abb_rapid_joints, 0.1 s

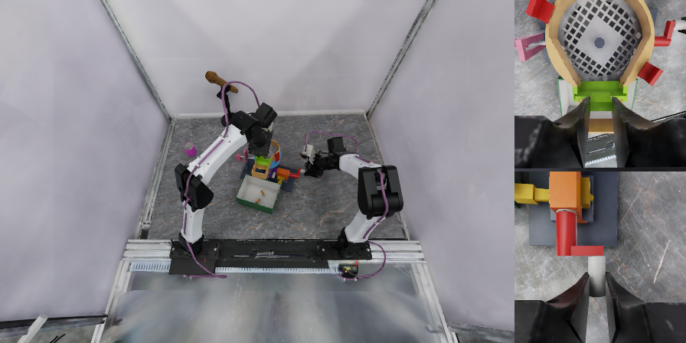R joints 5 99 55 -21 -44 -57, 343 -175 63, 25 72 -64, 95 -31 2, 17. L joints -41 115 124 -75 -6 -24, 332 21 227, 36 -18 -92, -28 -96 8, 22. Camera -173 0 971, 50 5 -87, 1 -100 -5
T_ROB_R: MoveAbsJ [4.6,98.5,54.6,-20.6,-44.0,-57.0], vmax, fine, tool0;
T_ROB_R: g_MoveTo 17.5;
T_ROB_L: MoveAbsJ [-40.8,115.4,123.9,-75.2,-5.8,-24.5], vmax, fine, tool0;
T_ROB_L: g_MoveTo 22.0;

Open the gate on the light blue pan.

T_ROB_R: g_MoveTo 0.0;
T_ROB_L: MoveAbsJ [-40.9,113.5,119.4,-72.0,-5.9,-24.9], vmax, fine, tool0;
T_ROB_L: g_MoveTo 11.9;
